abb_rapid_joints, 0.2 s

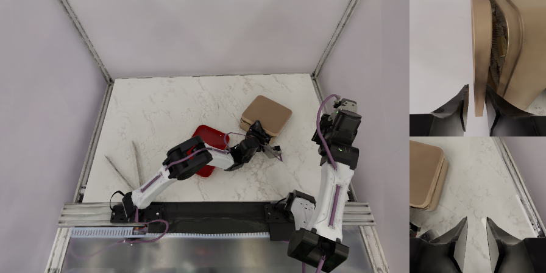R joints -24 46 53 -43 0 0, 230 -398 233, 75 -31 -58, -38 -92 0, 25. L joints -64 143 87 46 -27 86, 369 -209 81, 79 -59 -15, -12 9 -99, 22. Camera -190 -5 945, 50 4 -86, 0 -100 -4
T_ROB_R: MoveAbsJ [-23.6,45.5,52.8,-43.2,-0.1,0.2], vmax, fine, tool0;
T_ROB_R: g_MoveTo 25.4;
T_ROB_L: MoveAbsJ [-64.1,142.9,87.0,46.5,-27.0,86.0], vmax, fine, tool0;
T_ROB_L: g_MoveTo 22.2;

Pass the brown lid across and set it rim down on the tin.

T_ROB_R: g_MoveTo 26.0;
T_ROB_L: MoveAbsJ [-64.1,142.8,86.3,48.0,-27.1,86.4], vmax, fine, tool0;
T_ROB_L: g_MoveTo 28.1;
